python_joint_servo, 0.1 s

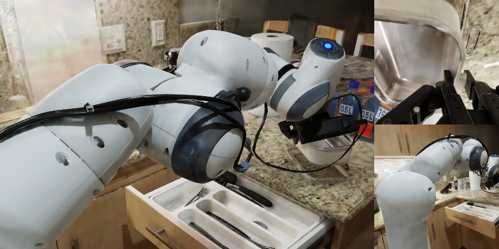R joints -4 59 13 -54 12 140 -61, 895 90 94, 44 31 -84, -77 61 -18, 17. Camera -6 -350 553, 66 63 -40, 69 -72 0
arm.servo_j([-0.075, 1.031, 0.220, -0.950, 0.215, 2.444, -1.068])
arm.gripper.move(0.017)

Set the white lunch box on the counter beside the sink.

arm.servo_j([-0.075, 1.013, 0.213, -0.949, 0.212, 2.393, -1.050])
arm.gripper.move(0.000)
